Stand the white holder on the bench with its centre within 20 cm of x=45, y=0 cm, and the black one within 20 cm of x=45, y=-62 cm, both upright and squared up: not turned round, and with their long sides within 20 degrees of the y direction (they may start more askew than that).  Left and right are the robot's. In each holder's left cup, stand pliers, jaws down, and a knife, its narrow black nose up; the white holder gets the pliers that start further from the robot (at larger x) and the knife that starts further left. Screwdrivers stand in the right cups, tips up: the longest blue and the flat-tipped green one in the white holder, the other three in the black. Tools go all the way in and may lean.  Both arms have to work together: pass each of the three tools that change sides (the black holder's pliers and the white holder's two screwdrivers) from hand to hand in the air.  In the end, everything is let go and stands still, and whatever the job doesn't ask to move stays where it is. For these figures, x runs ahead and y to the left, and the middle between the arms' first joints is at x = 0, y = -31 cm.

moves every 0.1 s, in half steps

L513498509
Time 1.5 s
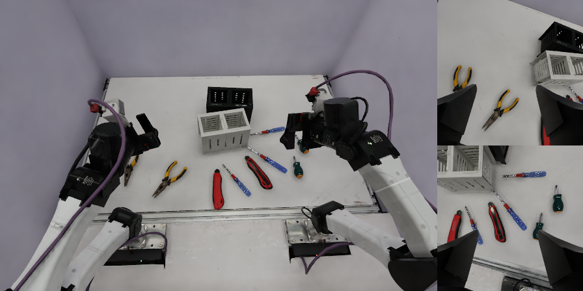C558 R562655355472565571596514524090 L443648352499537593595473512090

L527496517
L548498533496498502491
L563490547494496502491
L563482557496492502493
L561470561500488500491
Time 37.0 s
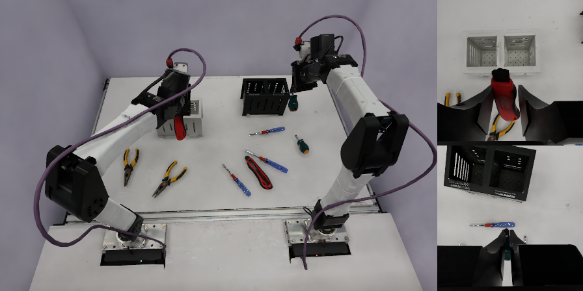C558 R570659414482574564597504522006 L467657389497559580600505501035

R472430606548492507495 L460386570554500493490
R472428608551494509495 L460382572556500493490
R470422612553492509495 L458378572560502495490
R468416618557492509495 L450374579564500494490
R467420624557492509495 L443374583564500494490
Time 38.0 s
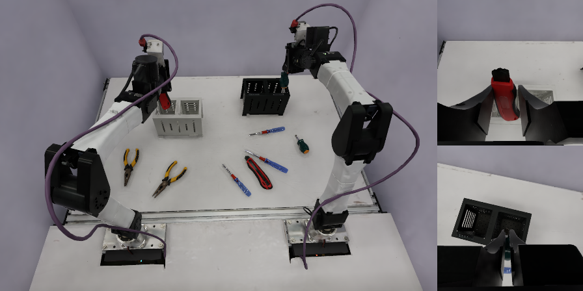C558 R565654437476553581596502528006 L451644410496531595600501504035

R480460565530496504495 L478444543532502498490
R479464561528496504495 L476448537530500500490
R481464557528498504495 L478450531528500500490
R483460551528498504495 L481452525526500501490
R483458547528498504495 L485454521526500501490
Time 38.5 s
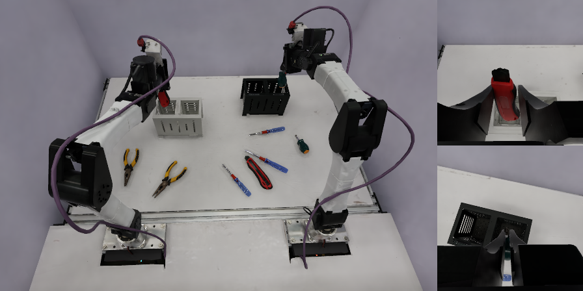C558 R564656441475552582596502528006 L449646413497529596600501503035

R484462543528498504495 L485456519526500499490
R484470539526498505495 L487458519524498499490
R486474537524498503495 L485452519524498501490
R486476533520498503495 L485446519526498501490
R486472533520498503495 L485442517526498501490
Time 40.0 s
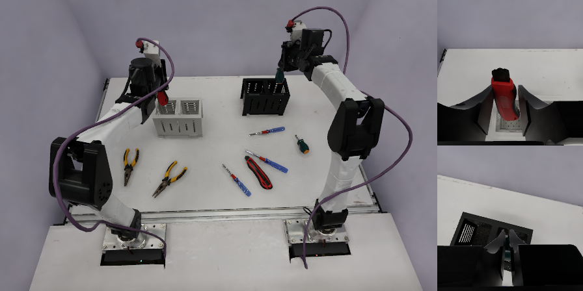C558 R562655444474546585596501529006 L448646415496524597600501504035

R501476512510500501495 L498458508516500497490
R501478512510500501495 L502462506514500497490
R501478512510500501495 L502466504512500497490
R499478512510500501495 L502466504512500497490
R499476512510500501495 L502466504512500497490
R501478512510500501495 L502466504512500497490
R501478512510500501495 L502466504512500497490
R501478512510500501495 L502466504512500497490
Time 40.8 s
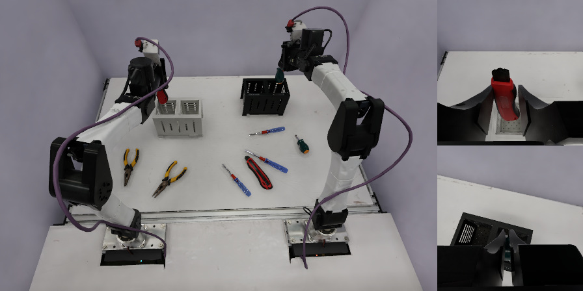C558 R562655445474546585596501529006 L447645415496522597600501504035

R499478512510500501495 L502468504512500497490
R501476512510500501495 L502474502510500499490
R501478512510500501495 L500478500506500500490
R501480510508500502495 L500484500
R501482510508500502495 L500486498
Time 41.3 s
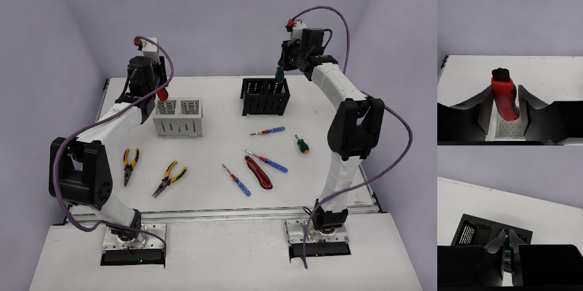C558 R562655445473545585596501529006 L448643416496519598600500504035

R500482508508500502495 L500486498
R500482508508500502495 L500488498
R500492508508500502495 L502496498
R500502508506500502495 L504506496504500500490
R500528506506502502495 L506536494
R500552504 L508568492504502500490
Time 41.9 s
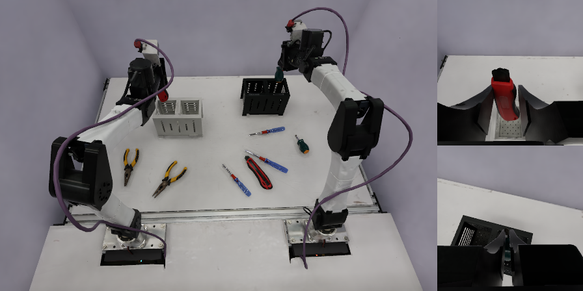C558 R562657445473544586596500530006 L448646415496519598600500504035

R500548504 L506556494
R498546504 L506558500
R496540508510502501495 L506558508508500500490
R496548506510502501495 L508576506
R498560502508502502495 L506598506
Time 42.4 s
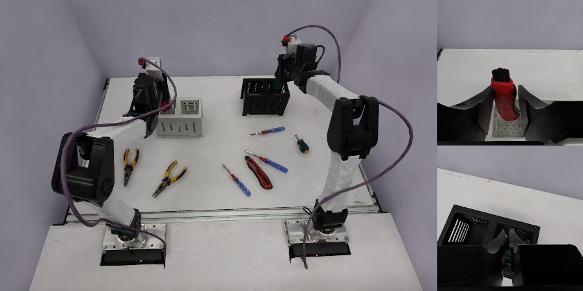C558 R561669444473545585595501530006 L447659414496518598600500504035

R498560506508502502495 L504598506
R500546508510502501495 L504570506
R501540510510502501495 L506556506506500500490
R501532510510502501495 L506546506506500500490
R501520510510502501495 L504536506506500500490
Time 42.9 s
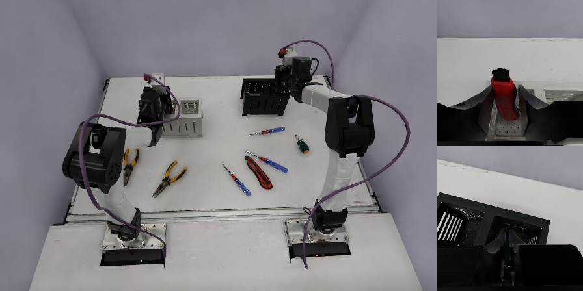C558 R561681443473545585595501530006 L447673414496518598600500504035

R500516508508502502495 L504536502
R500506508508502502495 L504524500
R500500506506502502495 L504514500
R502496506506502502514 L504510500500502500520
R502498504504502500511 L504512500498502500520
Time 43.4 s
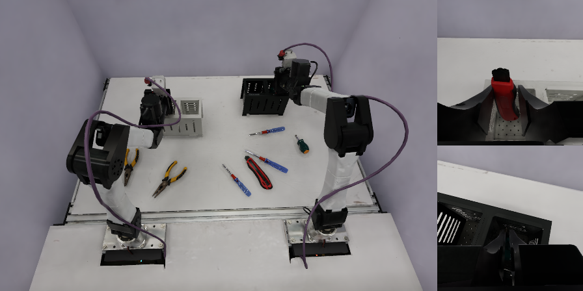C558 R561682444473543586595500530011 L447675415496515599600499504043

R502500502504502500510 L504516498496500502519
L506522496
L506524496494502502500
R502504500 L504526496492500502500
R502506498 L504528496492500502500
